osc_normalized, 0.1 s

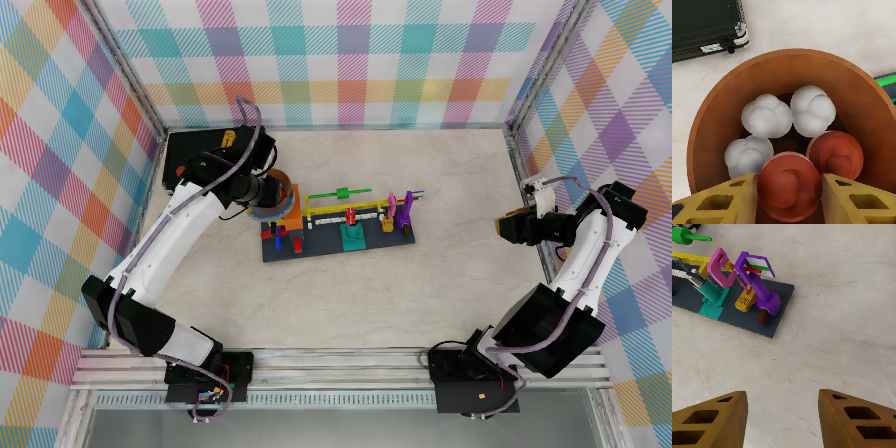R 256 -355 241, 54 54 -64, 51 -82 -25, 36. L 323 167 257, 49 -6 -87, -12 -99 0, 31. Camera -163 1 960, 50 1 -87, -1 -100 -1

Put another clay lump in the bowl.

[0.000, 0.000, 0.000, 0.000, 0.000, 0.000, 0.23, 0.000, 0.000, 0.000, 0.000, 0.000, 0.000, 1.00]
